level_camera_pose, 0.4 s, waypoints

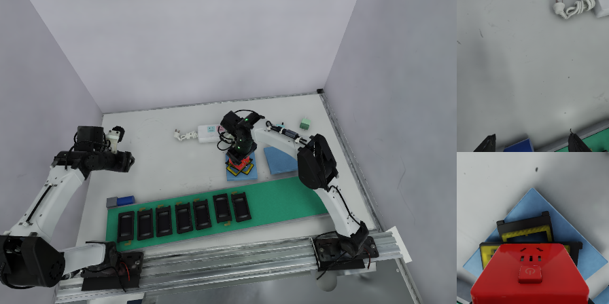R 23 889 550, -11 99 11, 69 0 73, 60. L -388 761 470, 11 84 54, 98 -1 -19, 63. Camera 967, -2 84 55, 100 3 0
R506722388489599511569500573060 L403690368511584554598499481063

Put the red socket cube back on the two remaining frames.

R506727387489599510569500572047
